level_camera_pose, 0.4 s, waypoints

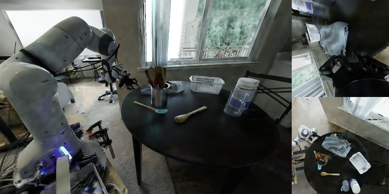R -96 405 1011, 78 62 6, -62 79 -6, 40. Camera 447, -1 46 89, 100 3 0
R476601503578562506438579494040

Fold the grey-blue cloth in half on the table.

R484607502578562506439579494040
